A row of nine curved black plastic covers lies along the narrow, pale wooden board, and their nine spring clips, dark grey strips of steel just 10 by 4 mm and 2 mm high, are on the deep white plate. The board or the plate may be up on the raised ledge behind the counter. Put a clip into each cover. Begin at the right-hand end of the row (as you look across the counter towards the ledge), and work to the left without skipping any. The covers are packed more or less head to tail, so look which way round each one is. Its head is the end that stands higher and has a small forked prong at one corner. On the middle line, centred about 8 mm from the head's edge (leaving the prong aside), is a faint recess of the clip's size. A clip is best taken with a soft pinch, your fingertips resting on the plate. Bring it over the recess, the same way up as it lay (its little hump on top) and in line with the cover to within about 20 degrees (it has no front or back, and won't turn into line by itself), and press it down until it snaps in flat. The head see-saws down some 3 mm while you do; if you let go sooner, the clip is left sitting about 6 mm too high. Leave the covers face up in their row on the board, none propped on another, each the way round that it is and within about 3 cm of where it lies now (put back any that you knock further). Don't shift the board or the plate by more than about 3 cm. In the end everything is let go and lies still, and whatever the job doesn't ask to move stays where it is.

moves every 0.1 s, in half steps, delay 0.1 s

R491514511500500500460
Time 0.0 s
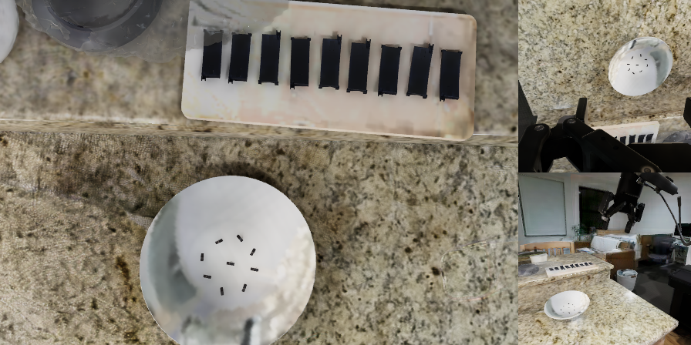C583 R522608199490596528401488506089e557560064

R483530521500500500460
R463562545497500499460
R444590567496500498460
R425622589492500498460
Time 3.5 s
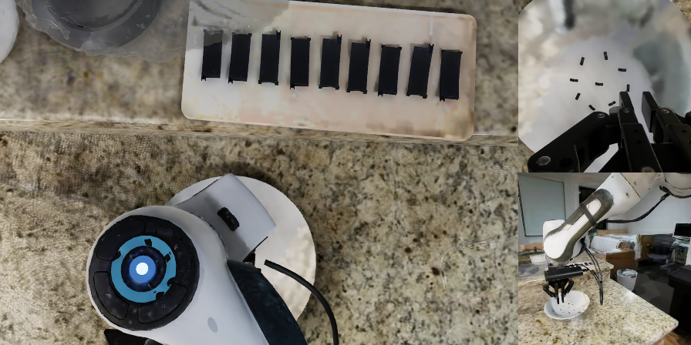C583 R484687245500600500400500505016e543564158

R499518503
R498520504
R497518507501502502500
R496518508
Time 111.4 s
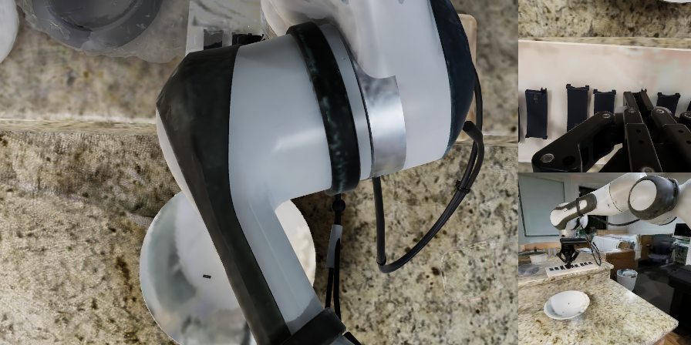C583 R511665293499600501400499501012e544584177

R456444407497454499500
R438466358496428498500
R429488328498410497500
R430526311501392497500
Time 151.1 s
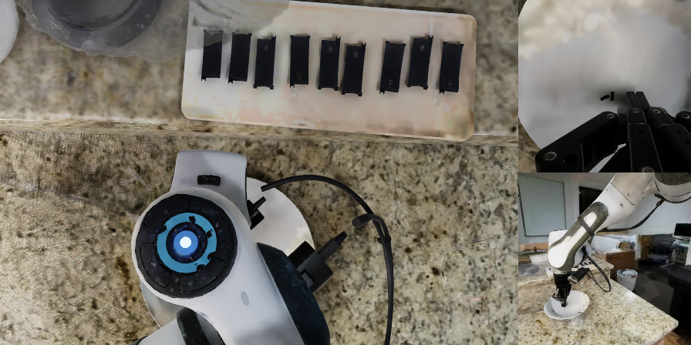C583 R489696249500600500426500433004e541568162

R505496514
R502498511
R500498507
R498498508
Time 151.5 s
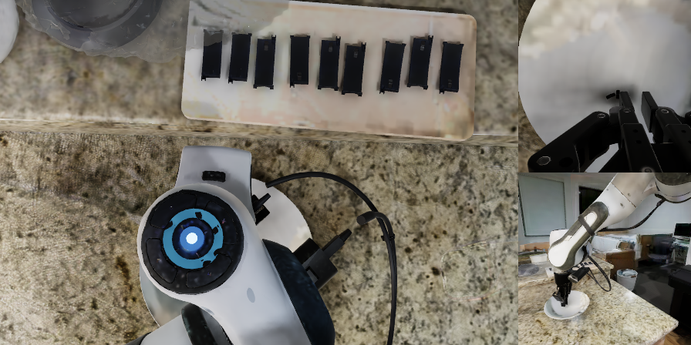C583 R490696250499600501425500434016e542568162

R498498508
R499500506
hold
R498504501
R497506502
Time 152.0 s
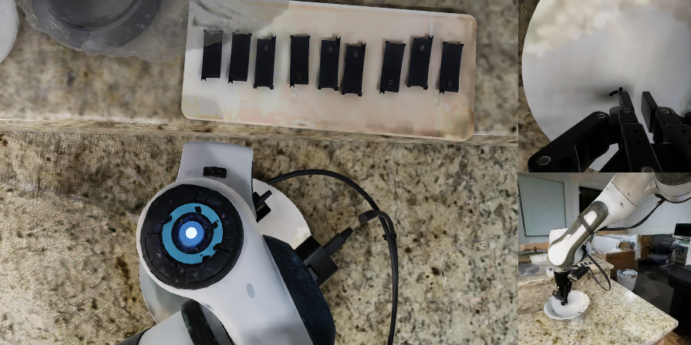C583 R490695251500600500424500435016e542568162

R496506501
R496506501
R497504499
hold
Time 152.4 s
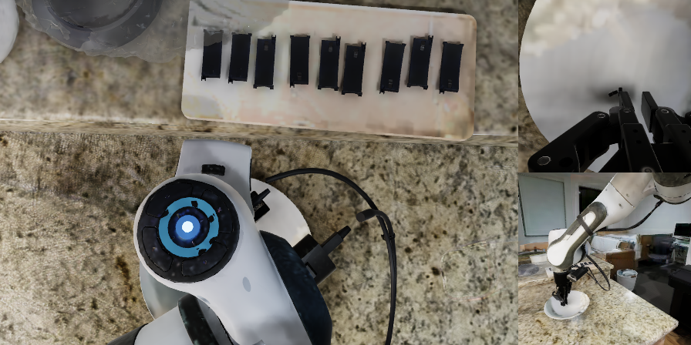C583 R489696251500600500424500435016e541569163

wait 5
R502494499500502500500
R502492499500504500500
R505488497500526500500
R507486493500548500500
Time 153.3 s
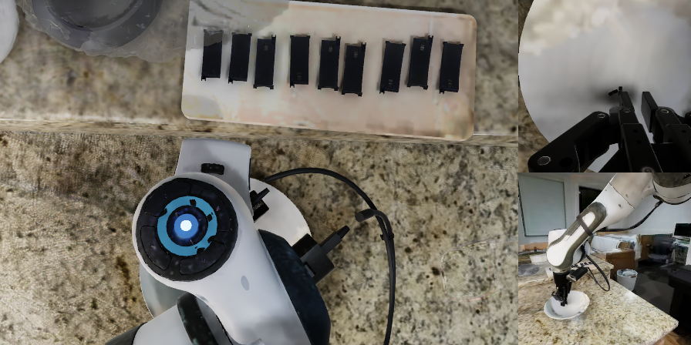C583 R489696251500600500423500436016e541569163

R511486488500578500500
R514486481499598503500
R515490475499616503538
R517494472499628503538
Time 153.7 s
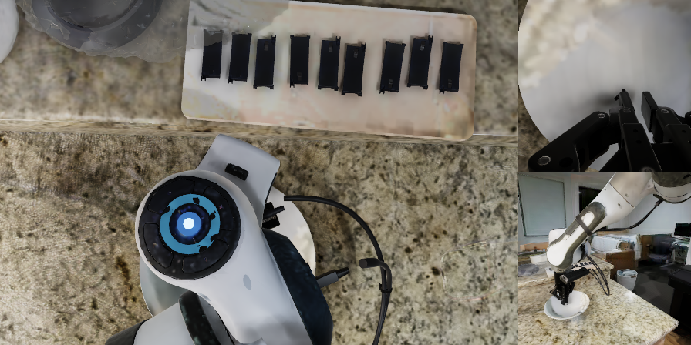C583 R491695252501600500405501470017e540568162

R518498469499632503536
R515502468501632504526
R511504473502622503516
R509506477503614505507
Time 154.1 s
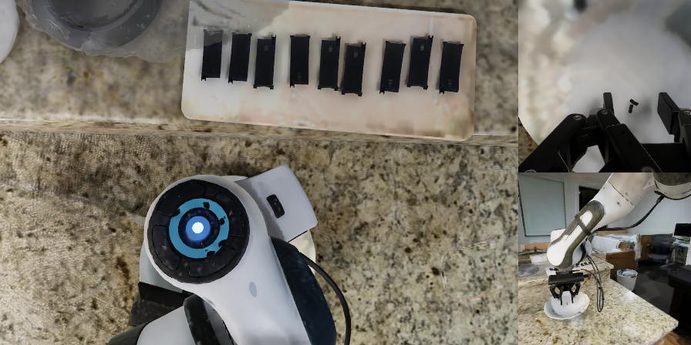C583 R493696250502600498406503535051e537567160

R504504481503588505500
R502504482504566507500
R502502484503540505500
R502500484503522505500
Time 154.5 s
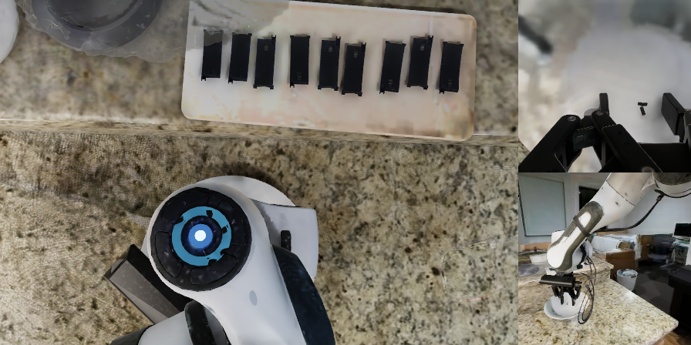C583 R494697249503600498428503569054e535567159

R502498484502512506500
R500498486503506508500
R501498487503504508500
R501498487502504506500
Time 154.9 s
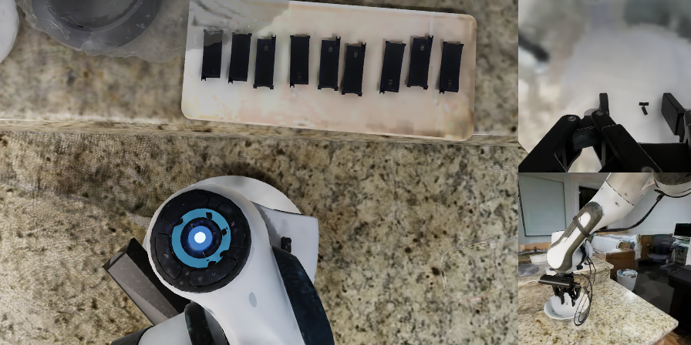C583 R494697249502600499434502575054e535567159

R503498486
R502496489
R501496494
hold
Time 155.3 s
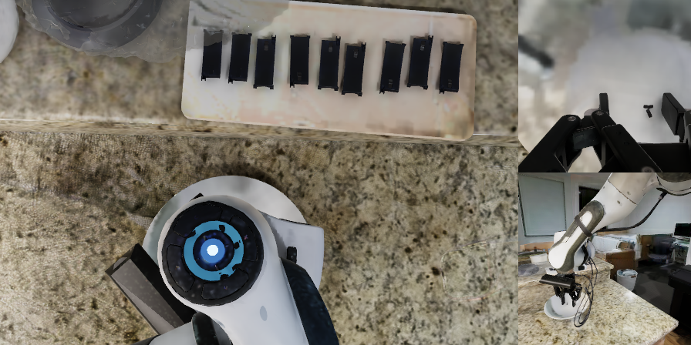C583 R494697247500600499435501576054e536566158

hold
hold
R499504503
R499504503
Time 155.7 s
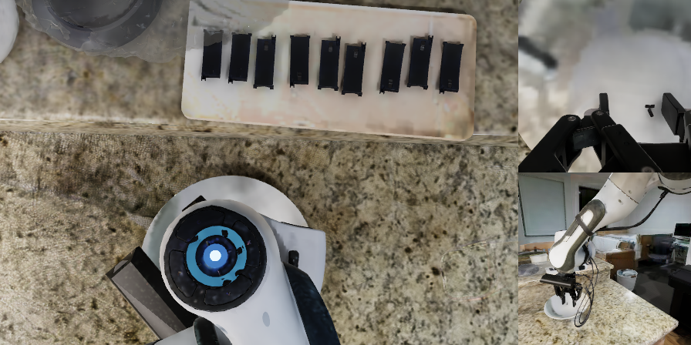C583 R494696247500600500436500576054e536565157

R499504503
R499504503
R499504503
R499504503
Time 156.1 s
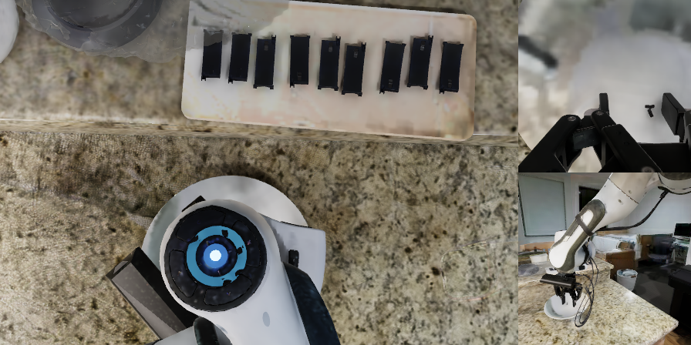C583 R494697247500600499435501576054e536565157

R499504503
R499504503
R499504503
R499502503
hold
R498500504
R498500504
R498500504
R498500504
R497506502
R497512502
R497514499
R497516499
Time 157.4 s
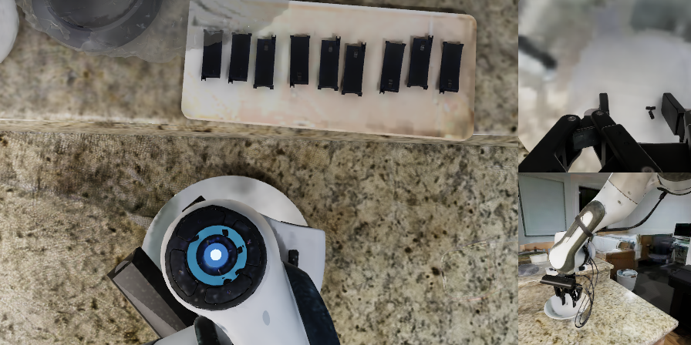C583 R494698247500600499435501576054e536566157

R497516499
R497514499
R500500500
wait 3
R499500498500500500485
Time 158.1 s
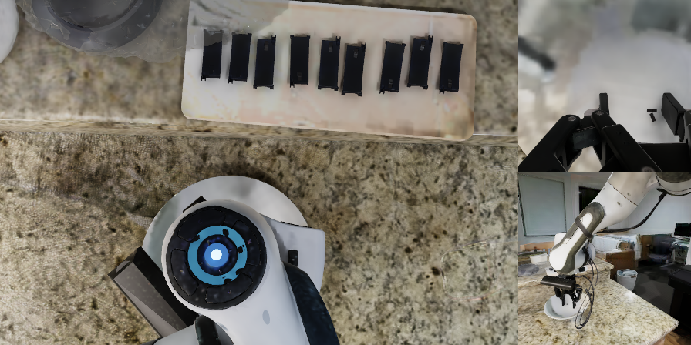C583 R494698247500600499435501576054e535566158

R499502498500500500485
R499500498500500500473
R499502496499500498484
R499502496499500498472
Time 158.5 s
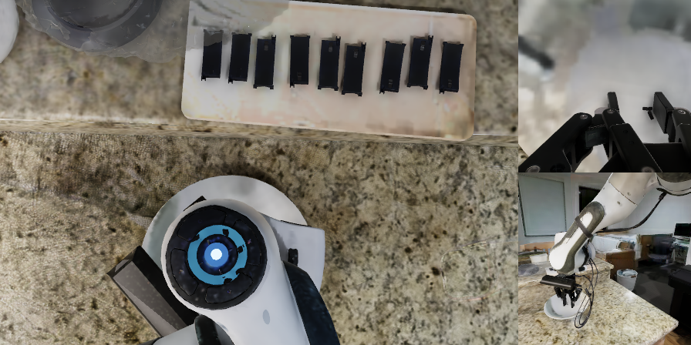C583 R494698247500600500435500576039e536566158

R499502496499500498480
R500498493499500498488
R502498492
R502498492
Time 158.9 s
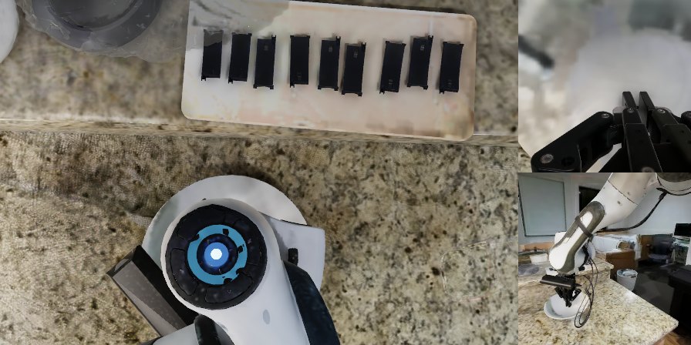C583 R494698248500600500435500576011e536566158

R502498492
R502498492
R502498492
R502498492
R502498492
R502498492
R502498492
R502498492
R502498492
R502498492
R501498494
R502498496
R503498498
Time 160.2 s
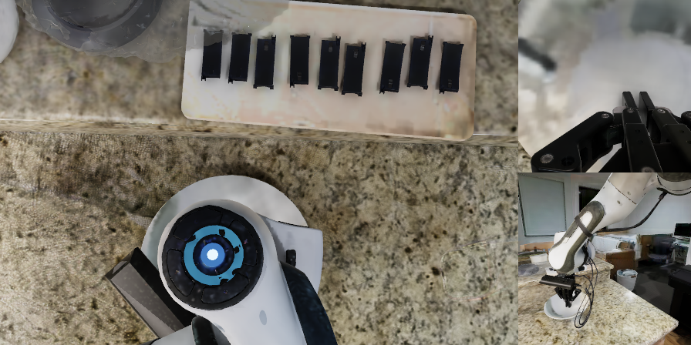C583 R494698247500600499435501576011e535566158

R504498499
R503498501
R504498502
R504498502
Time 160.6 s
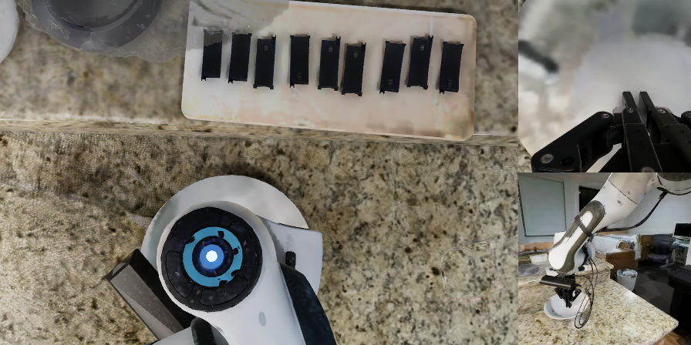C583 R494698246500600499435501576011e535566157

R502498503
R502498503
R502498503
hold
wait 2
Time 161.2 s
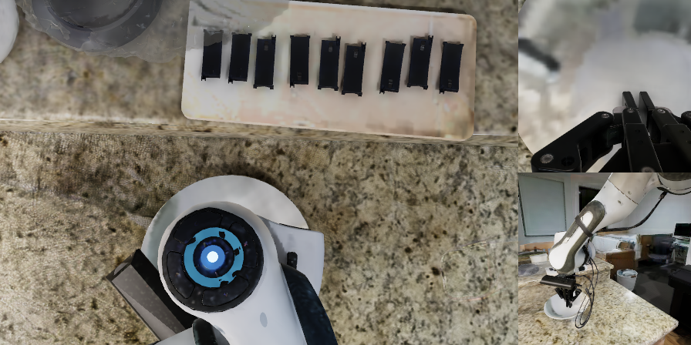C583 R494698246501600499435501576011e536565157

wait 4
R498494504501500502505
R497488507501500502505
R497486507501498502505
R498488504498494501500
R499490503498472501500
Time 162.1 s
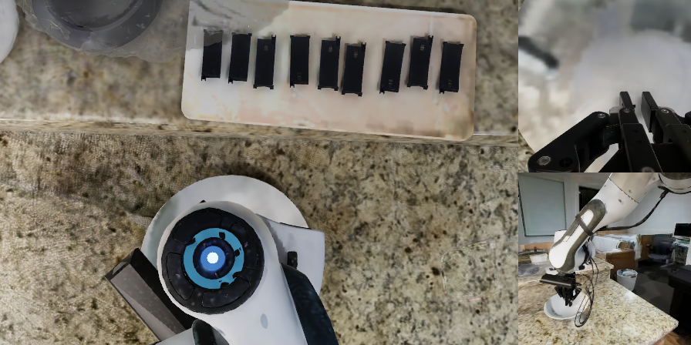C583 R494696247500600500435500576016e536565157

R501490502498450501500
R502490503498420501500
R503490505498400501500
R507492507496382501500
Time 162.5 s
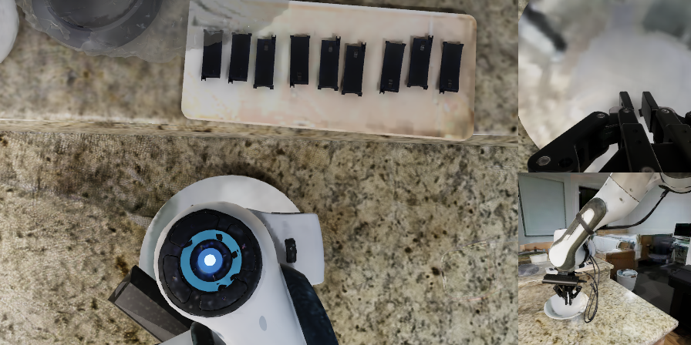C583 R494695247501600501418500557016e537565156

R510494510496370501500
R508498512496366501500
R505500514497364502500
R500504514497374502500
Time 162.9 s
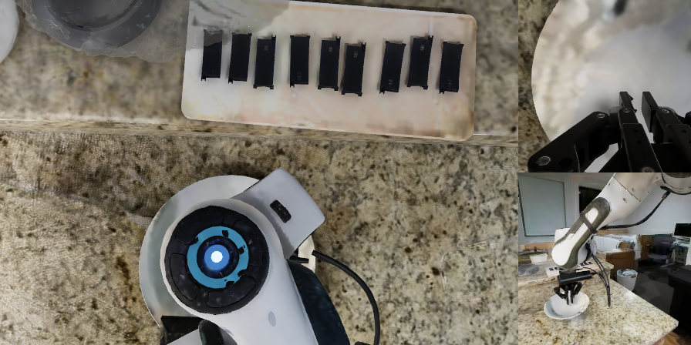C583 R495694247501600501400501505016e539564157

R497506514497384502500
R495510513497412502500
R495512513497434502500
R492512513497460502500
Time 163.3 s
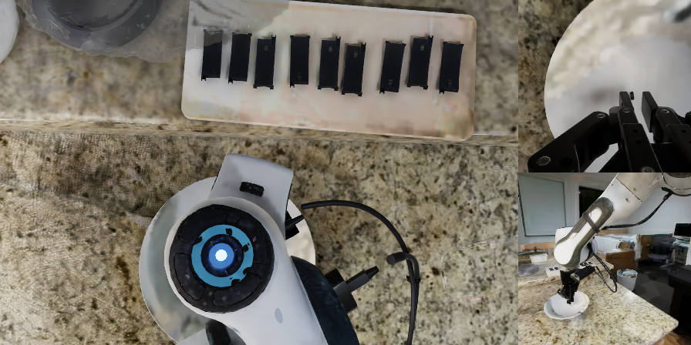C583 R496694248502600501416502446016e542564158

R492510513495476503500
R493508514495488503500
R493508514498492504500
R492508517498494504500
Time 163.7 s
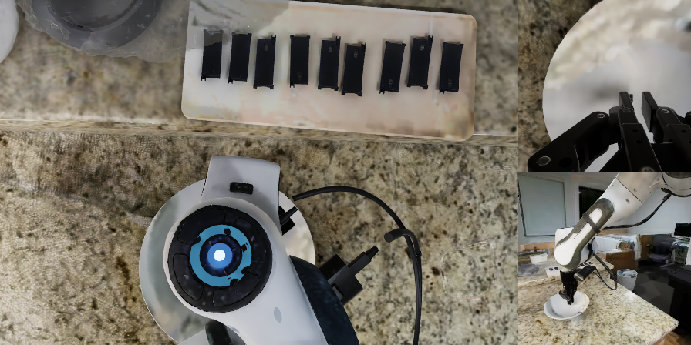C583 R496694247502600501423502437016e543564159

R492508517498494504500
R494506516
R496506512
R496504508
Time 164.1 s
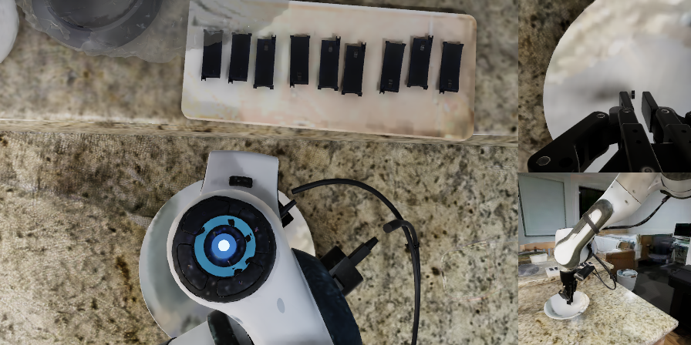C583 R496695249501600500424501435016e543565160

R497502502
hold
R499498496
R501496497
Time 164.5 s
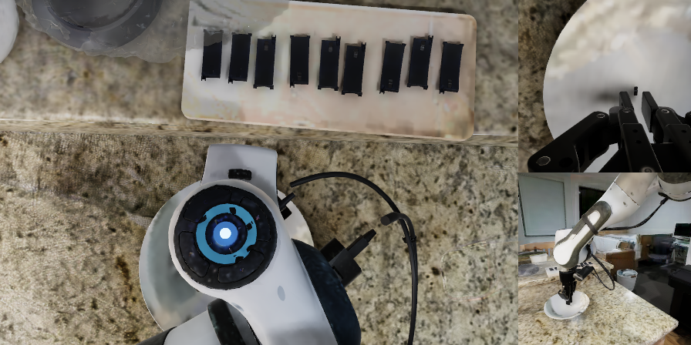C583 R495696250500600500425500434016e543567161

R502496496
R502496496
R502496496
R502496496
R502496496
R502496496
R502496496
R502498496
R502498496
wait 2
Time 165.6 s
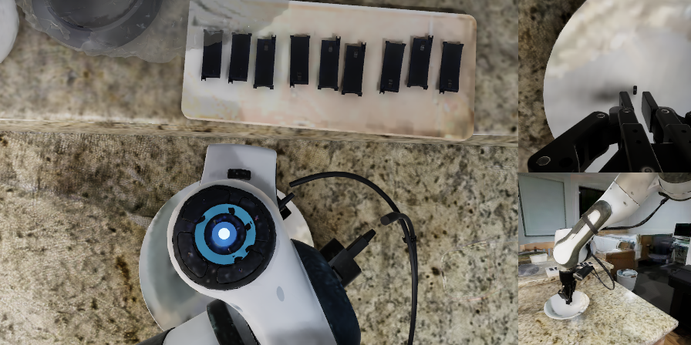C583 R495695250500600500425500434016e543566161

R502502496
hold
hold
hold
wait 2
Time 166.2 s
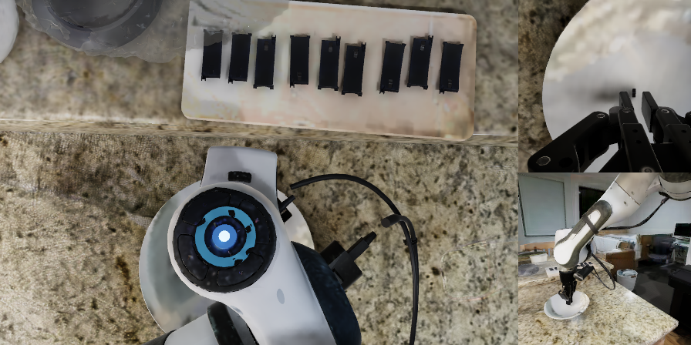C583 R496695249500600499425500434016e544566161

hold
R500506500
R502512499
R502516496
R501520497501498502500
R500520500
R498522504
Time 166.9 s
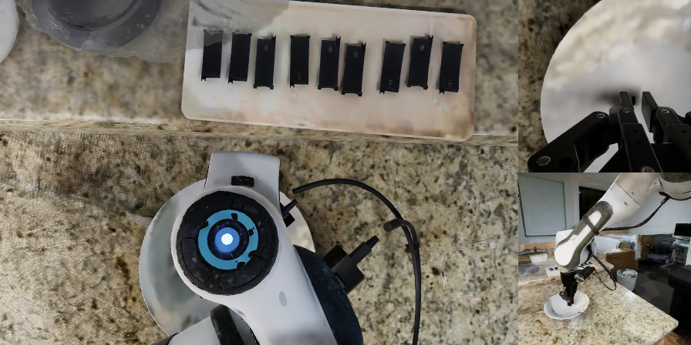C583 R496696248501600498425500434016e544566161

R497522507
R496522508
R495518511
R500500500500500500500
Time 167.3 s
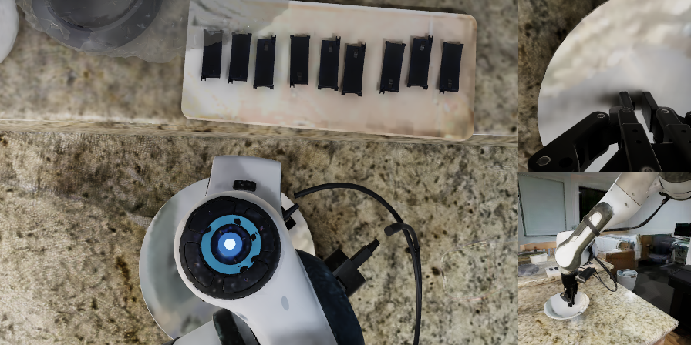C583 R497698247501600498425499434016e544566161

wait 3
R500494500
R500486500
R496486505
R492490510503498501500
R494498509
R494504506
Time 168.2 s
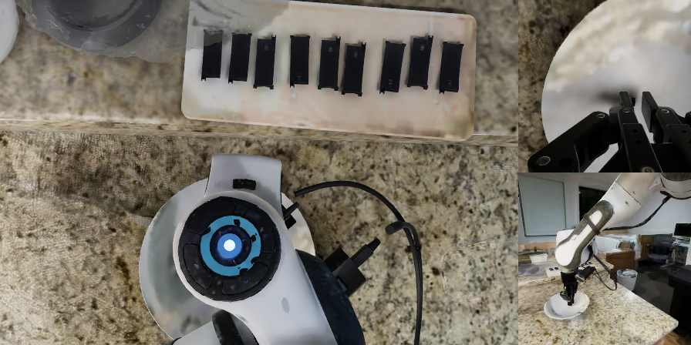C583 R497696247501600499425500434016e544566160

R494506506
R494506506
R494506506
R494506506
R494506506
R494506506
R496506508
R497506507
R497506507
R496504508
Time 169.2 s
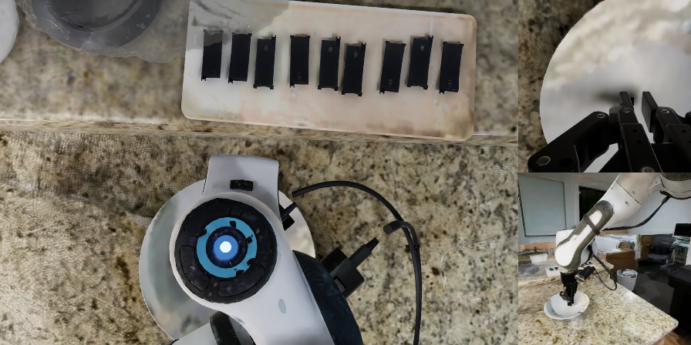C583 R497696247501600499425500434016e544566160

R496502508
R496500508
R497500507
R498500504
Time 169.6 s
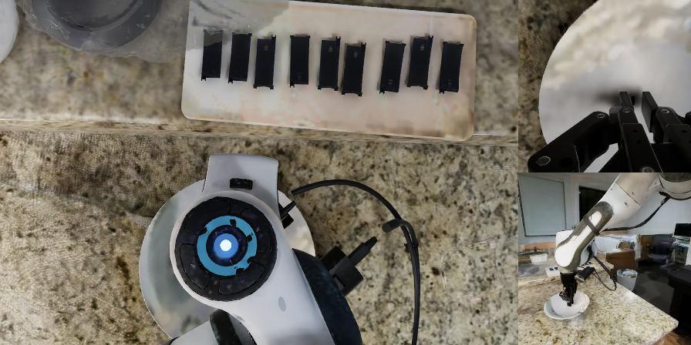C583 R496697248501600500425500434016e543566161

hold
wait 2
R500504500
R499510503
R500514500
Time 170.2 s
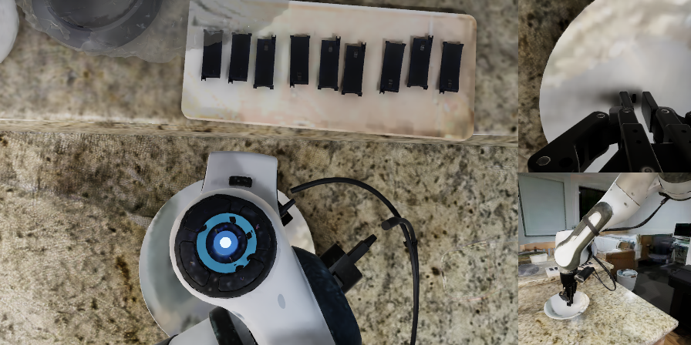C583 R496697248501600500425500434016e543566161

R500518500
R502516499
R500500500
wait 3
R500500500500500500484
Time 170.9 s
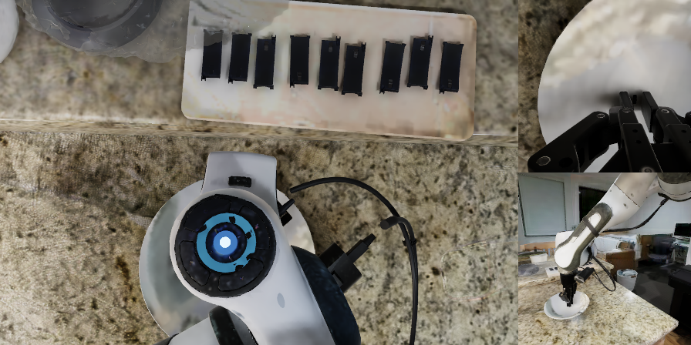C583 R496698248501600500425500434016e543567162

R500502500500500500484
R500502500500500500487
hold
hold
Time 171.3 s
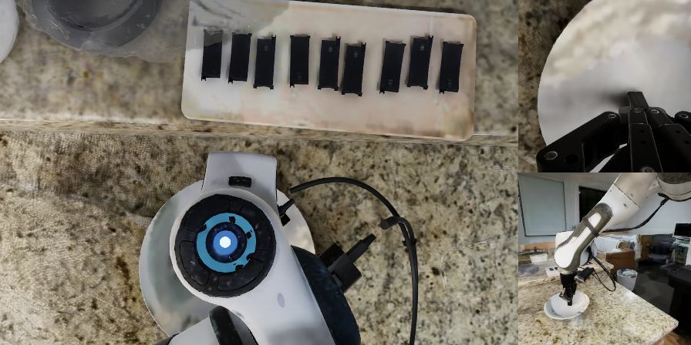C583 R496698248501600500425500434002e543567162

hold
R500500500500500500506
R500500500500500500506
R500500500500500500505
hold
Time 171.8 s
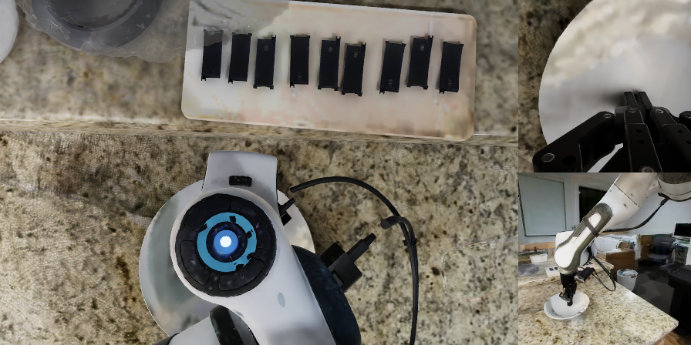C583 R496698249501600500425500434008e543567162

R499502498500500500493
R499502498500500500493
R499502498500500500495
hold
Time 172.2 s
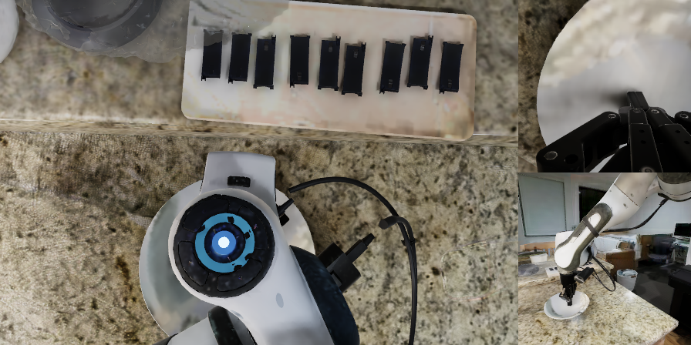C583 R496698249501600500425500433002e543567161

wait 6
R503484501
R501466502500502500498
R501424509500514500498
R501384516500526500498
R504344534498540501498
R503322547496552501498
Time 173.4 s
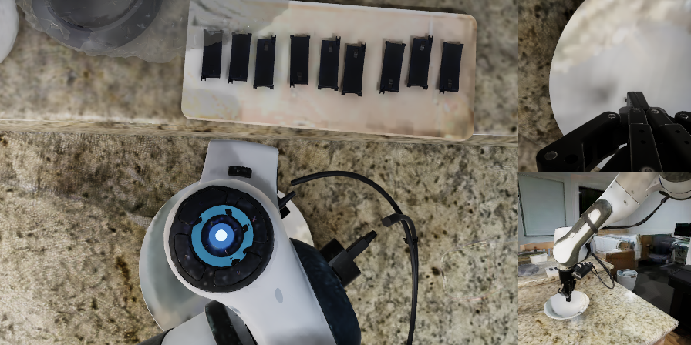C583 R495693251500600502423501437002e543566161

R502322574496560501498
R499336595495566503498
R493368614495568503498
R487396630493568504498
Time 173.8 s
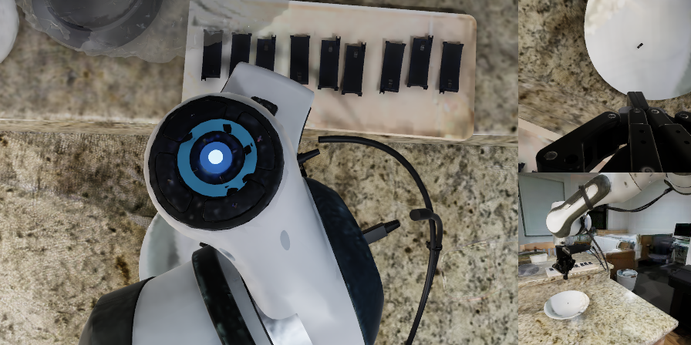C583 R497669263501600504408503460002e544563157

R481434636492562506498
R478462638492556506498
R478490621492544506498
R478500609494532506498
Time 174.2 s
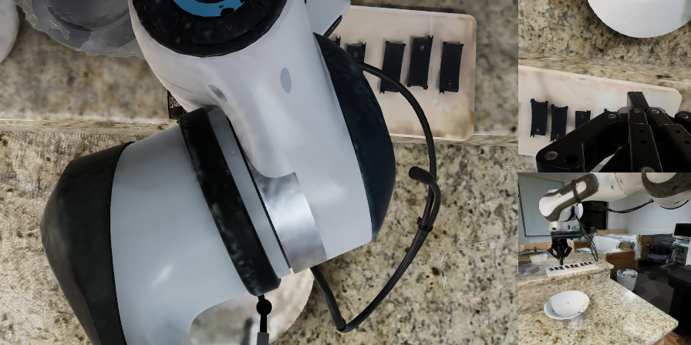C583 R498656283503600503400503494002e540575169

R478494582497520507498
R482484558500512507498
R487482531499506506498
R492488510496504505498
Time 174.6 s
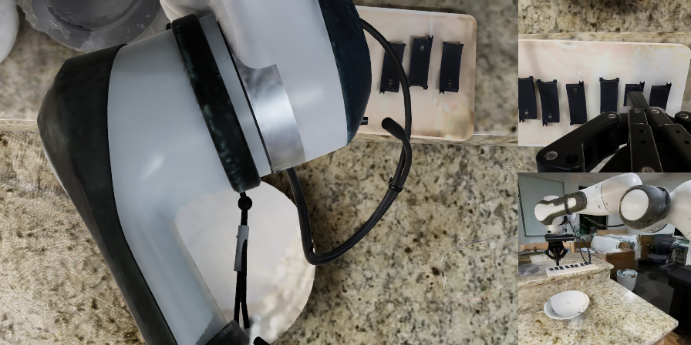C583 R496659295502600503400502504002e536591179

R496494498495504503498
R498498494495502503498
R500498490495502503498
R500496490495502503498
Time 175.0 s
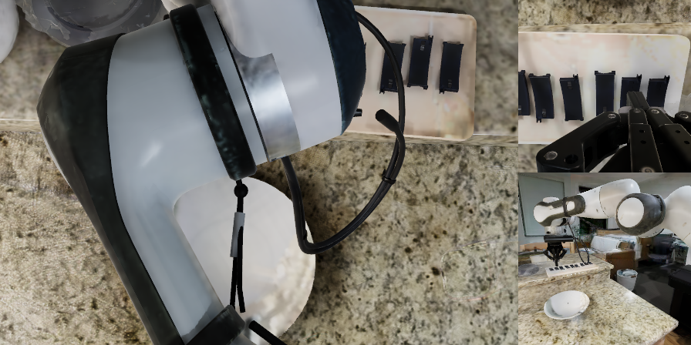C583 R495661296502600503400501505002e535595181

R500496490
R500496490
R500496493
R500496493
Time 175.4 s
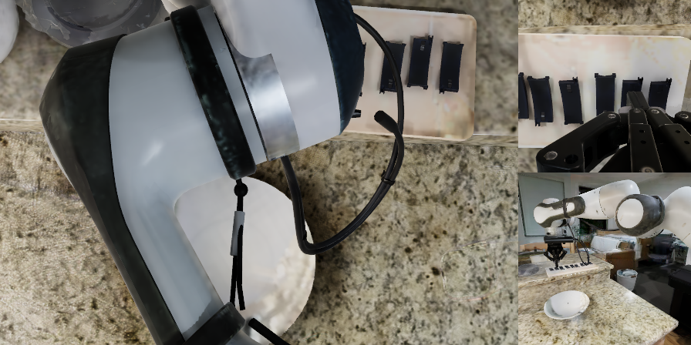C583 R495662296502600503400502505002e535596181

R500494493
R500492493
R500488493
R500488493
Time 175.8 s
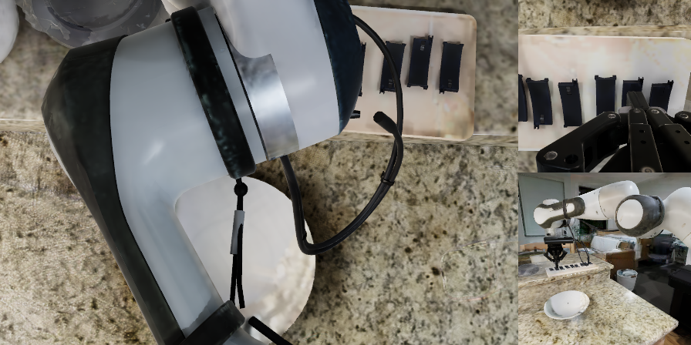C583 R495663296502600502400502505002e535596181

R500488493
R500488493
R500488493
R500488493
R501488494
R503490493
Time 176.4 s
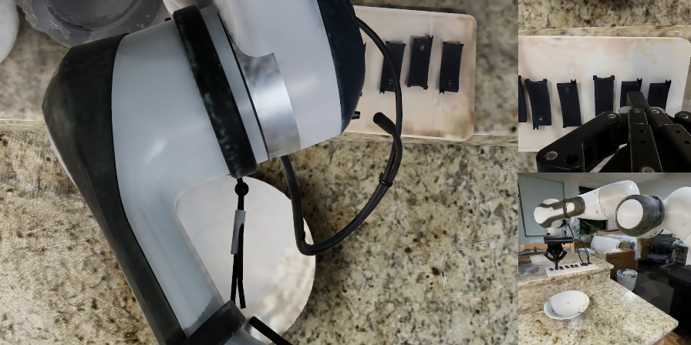C583 R495662296501600502400500506002e535596181

R503496493
R503500493
R503502493
R502504492
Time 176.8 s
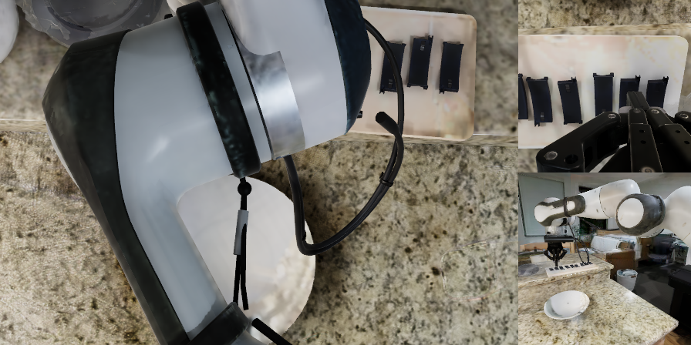C583 R495661296500600502400500506002e535595181

R502502492
R501502494
R502498496
hold
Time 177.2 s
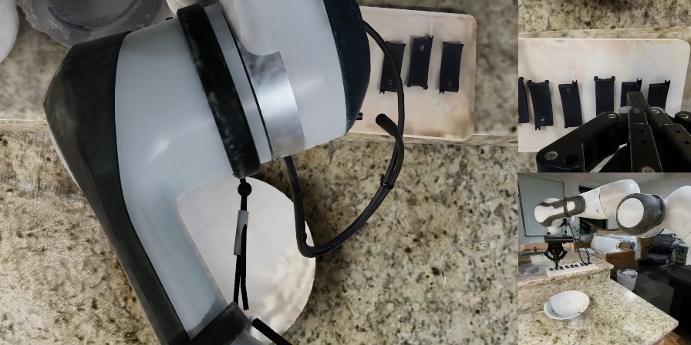C583 R495662295500600501400500506002e535595181

hold
hold
hold
hold
